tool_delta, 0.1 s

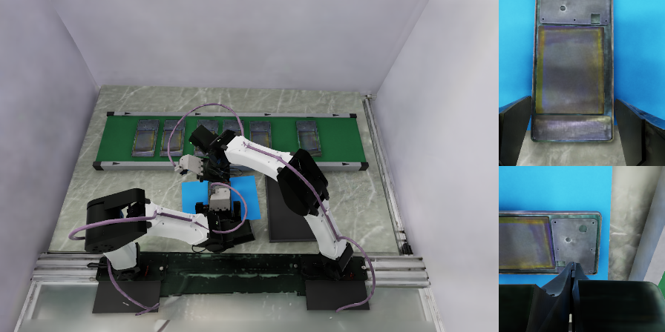R -72 914 454, -28 96 -1, -6 0 100, 0. L -66 938 349, -5 58 81, 100 1 6, 80. Camera 962, 3 87 49, 100 -3 0

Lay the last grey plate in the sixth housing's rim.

R495499518501500500500 L500500500500500500482
